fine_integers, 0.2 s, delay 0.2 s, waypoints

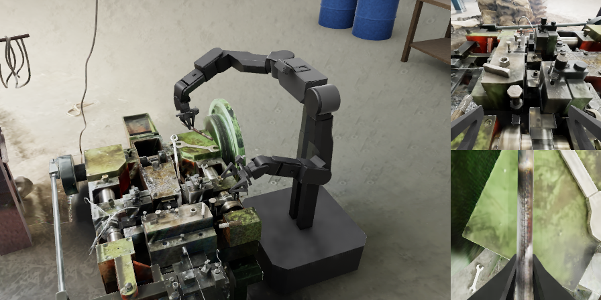R 467 -309 41, -17 35 -92, 89 46 1, 16. L 445 249 75, 94 3 -34, 4 -100 2, 100. Camera 871 1506 1155, -26 -78 -56, -95 32 0
46710,-30923,4086,-14508,-23763,-3062,1634,44500,24915,7542,-25617,-696,-17980,9957

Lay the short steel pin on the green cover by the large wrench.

46908,-31362,2349,-14482,-23812,-2834,0,44500,24916,7542,-25617,-696,-17980,9948
